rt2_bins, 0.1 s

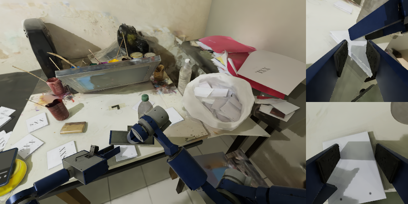R 484 109 33, 47 26 -85, 12 -97 -23, 59. L 438 160 42, 69 -60 -40, -46 -80 40, 30. Base. Camera 115 -3 605, 74 0 -67, 0 -100 0

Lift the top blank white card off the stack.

0 130 134 127 128 128 128 84 129 134 125 128 127 128 166 128 128 128
